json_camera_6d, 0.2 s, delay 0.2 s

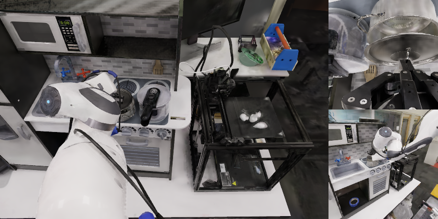R -179 -52 846, 22 -10 97, -95 -24 19, 3. Camera 1249, 1 -64 -77
{"arm": {"position": [-0.179, -0.052, 0.846], "rotation": [-0.211, 0.967, 0.143, -0.952, -0.237, 0.193], "gripper": 0.003}}

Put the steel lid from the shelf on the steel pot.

{"arm": {"position": [-0.176, -0.061, 0.852], "rotation": [-0.215, 0.964, 0.154, -0.951, -0.243, 0.190], "gripper": 0.000}}
